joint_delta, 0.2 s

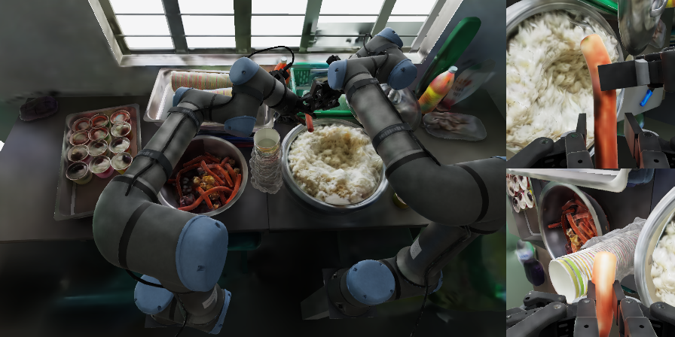R joints -82 -102 -83 -94 135 0, 532 -177 358, -20 68 -70, -3 -72 -69, 16. L joints -107 -97 -95 -56 50 -32, 486 -168 364, 8 -70 -71, 7 -71 70, 36. Camera -130 47 1081, 51 -3 -86, -4 -100 1

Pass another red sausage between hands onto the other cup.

R500500500500500500484 L517518508459493527501
